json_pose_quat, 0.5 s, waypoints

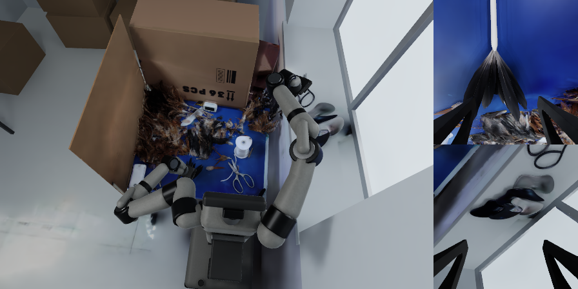R 512 -263 520, 12 -38 -92, 70 -63 35, 89. L 312 234 63, 24 -8 -97, 34 94 1, 73. Camera -194 48 1392, 46 2 -89, 7 -100 1
{"right": {"position": [0.512, -0.263, 0.520], "rotation": [0.201, 0.902, 0.382, -0.020], "gripper": 0.089}, "left": {"position": [0.312, 0.234, 0.063], "rotation": [0.124, 0.171, 0.977, -0.018], "gripper": 0.073}}

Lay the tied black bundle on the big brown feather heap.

{"left": {"position": [0.299, 0.223, 0.050], "rotation": [0.123, 0.198, 0.972, -0.020]}}
